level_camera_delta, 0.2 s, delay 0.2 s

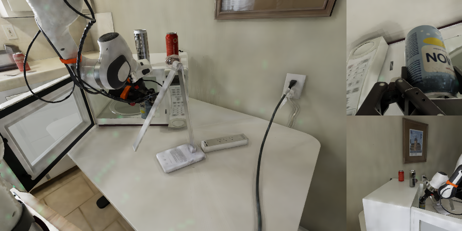R -145 355 746, 18 89 42, -91 -2 41, 66. Camera 519, -3 50 87, 100 5 0

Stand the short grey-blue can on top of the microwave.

R498495490498498499501
